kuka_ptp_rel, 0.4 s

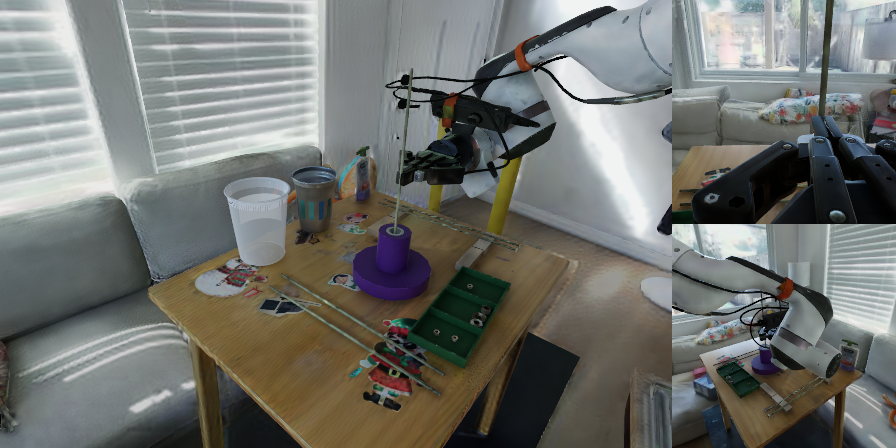R joints 6 16 -43 -115 86 68 51, 560 -32 191, 27 96 0, 96 -27 0, 4. Camera 380 534 424, 41 -77 -48, -88 -48 2

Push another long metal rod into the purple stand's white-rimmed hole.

PTP_REL {A1 -0.38, A2 0.10, A3 0.39, A4 -0.03, A5 0.10, A6 -0.05, A7 0.07}
GRIP(0.3)
